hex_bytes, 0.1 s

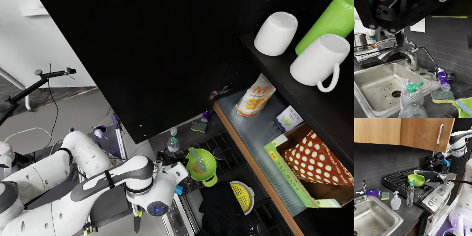R -12 864 250, 15 64 75, 97 5 -24, 88. Camera 1357, 0 89 45, 100 0 0

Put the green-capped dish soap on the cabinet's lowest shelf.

79B7E28887FD8677F6000
